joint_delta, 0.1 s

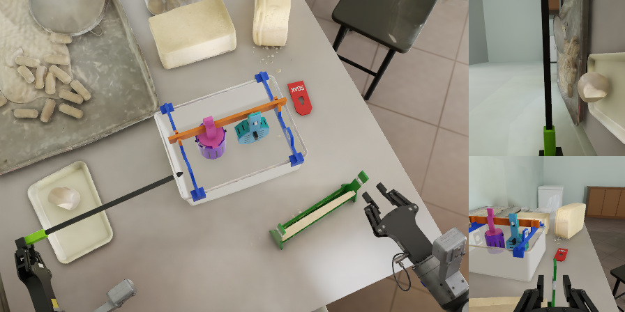R joints -71 41 9 -120 28 -37 -9, 282 -296 129, 98 17 -7, 17 -99 -1, 25. L joints 28 14 -9 -103 72 -2 13, 440 333 113, 100 7 0, 0 -2 -100, 15. Camera 181 27 968, 30 -12 -94, -38 -93 0

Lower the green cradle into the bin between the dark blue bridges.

R501502502499501503499502 L500500500500500500500485
